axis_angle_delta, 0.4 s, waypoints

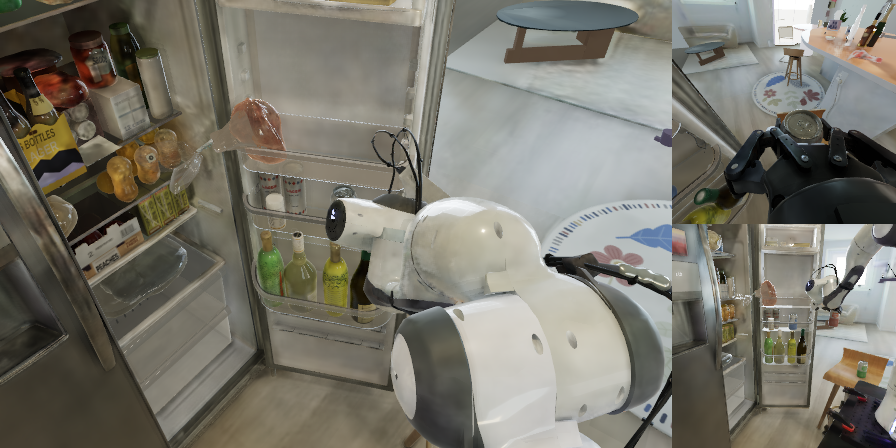R 432 -472 1066, -18 -85 -49, -98 19 2, 67. Camera 25 220 1781, 56 -49 -67, -65 -76 0

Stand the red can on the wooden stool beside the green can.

position: -5.9 -8.1 -12.2; rotation: -0.15 -0.05 -0.99 5.8; gripper: 2.6
